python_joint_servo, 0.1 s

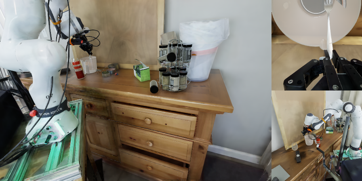R joints 60 20 16 -110 -31 147 51, 198 675 143, 27 30 -92, -74 67 0, 12. Camera 201 -579 352, 26 85 -46, 94 -33 -8
arm.servo_j([1.048, 0.350, 0.288, -1.925, -0.543, 2.561, 0.893])
arm.gripper.move(0.012)

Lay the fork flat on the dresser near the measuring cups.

arm.servo_j([1.046, 0.344, 0.291, -1.922, -0.535, 2.552, 0.886])
arm.gripper.move(0.000)
